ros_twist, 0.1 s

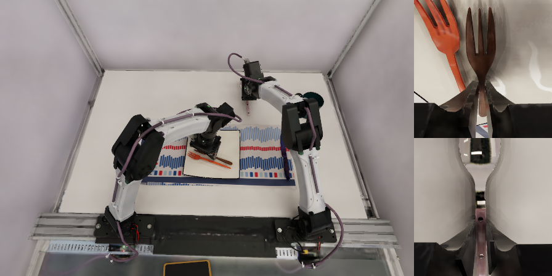R 575 -145 18, 65 3 -76, 5 -100 1, 11. L 268 10 31, 0 9 -100, 91 -41 -4, 7. Camera -124 16 842, 50 2 -87, 2 -100 -1

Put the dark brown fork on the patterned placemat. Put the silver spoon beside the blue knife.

right_twist: {linear: {x: 0.007, y: 0.000, z: 0.152}, angular: {x: 0.03, y: -0.04, z: 0.00}}
right_gripper: {position: 0.000}
left_twist: {linear: {x: 0.029, y: -0.034, z: 0.067}, angular: {x: -0.14, y: -0.14, z: 0.00}}
left_gripper: {position: 0.000}
